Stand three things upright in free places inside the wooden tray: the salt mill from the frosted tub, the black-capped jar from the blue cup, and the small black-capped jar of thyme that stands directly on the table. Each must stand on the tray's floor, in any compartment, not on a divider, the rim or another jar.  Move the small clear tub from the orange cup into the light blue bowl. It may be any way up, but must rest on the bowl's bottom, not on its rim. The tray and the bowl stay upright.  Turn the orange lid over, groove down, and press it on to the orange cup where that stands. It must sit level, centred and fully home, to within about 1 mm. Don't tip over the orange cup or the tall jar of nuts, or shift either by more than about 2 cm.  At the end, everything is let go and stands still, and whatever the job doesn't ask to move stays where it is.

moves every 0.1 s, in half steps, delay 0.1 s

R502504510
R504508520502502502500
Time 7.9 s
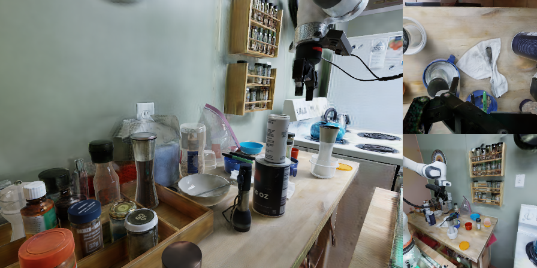C513 R579513416493598479430480431087e662418345

R509518545507502503500
R514526571511504502500
R522536589513504502500
R526540597513504502500
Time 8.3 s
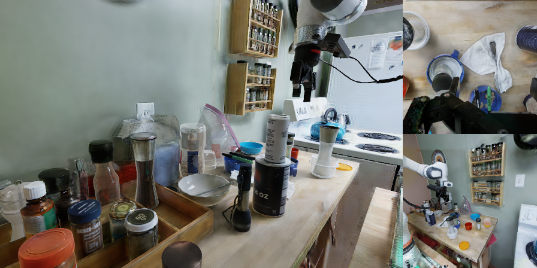C513 R579515423491598483429481433087e661417347

R527542601513504503500
R521530575511502502500
R521530575510502500500
R520528580512502500500
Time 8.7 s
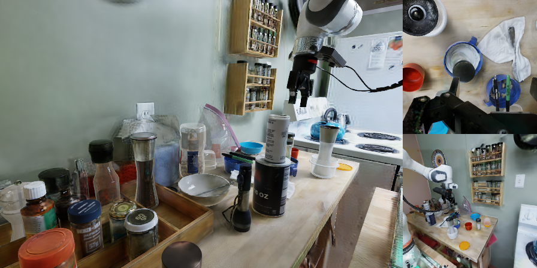C513 R582521434488599488427483434087e657416351

R523530593515502501500
R521526582511502502500
R521528585510502500500
R521528592512502500500
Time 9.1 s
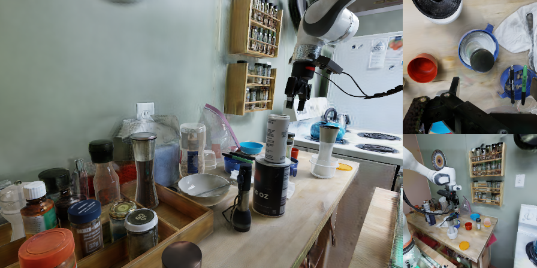C513 R584525445487599493425485435087e653415356

R522532600515502501500
R519526584512502500500
R521528585510502500500
R520528590512502500500
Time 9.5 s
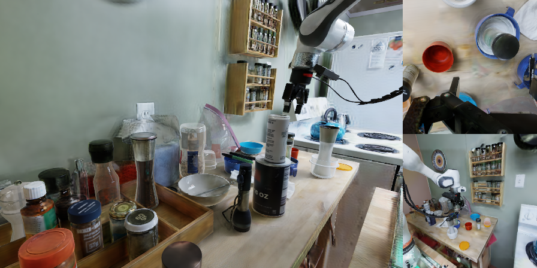C513 R587530456485599499424488436087e648415362

R520530600513504502500
R517526584511502502500
R518528586511502502500
R516530591511504504500
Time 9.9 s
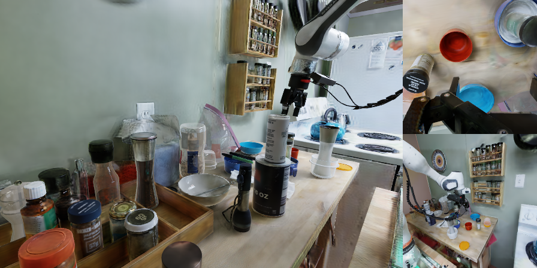C513 R589534467485599505422492437087e643415368

R516532599511504504500
R515528583509502504500
R516530587511502502500
R516530591511504504500
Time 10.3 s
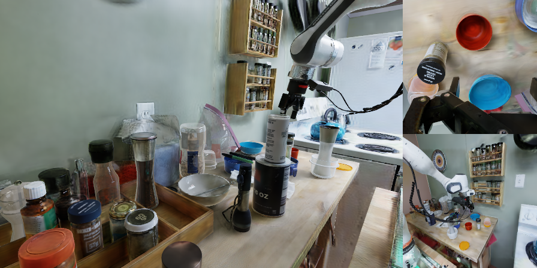C513 R592538478483598510421493439087e638416376

R518532598513504503500
R515528585511504502500
R518530588511502502500
R517530593513504502500
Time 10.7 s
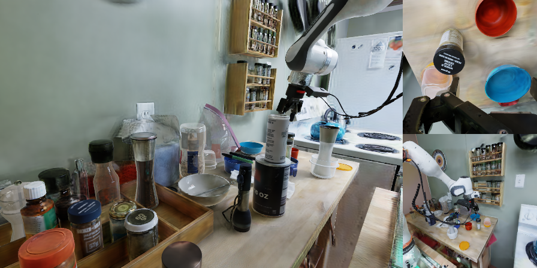C513 R593542488482597515420494441087e633418382

R519532602513504503500
R518528586511502502500
R516530589511502502500
R514530591513502502500
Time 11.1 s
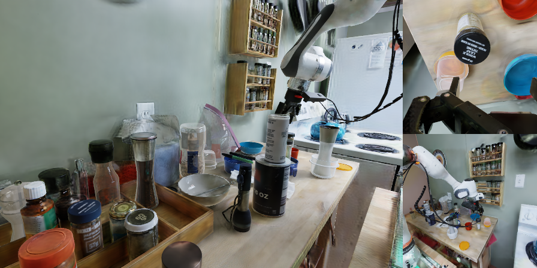C513 R596547499481596520418496443087e628422390

R512530591513502503500
R510526578511502502500
R508524570509502502500
R506518562509502502500
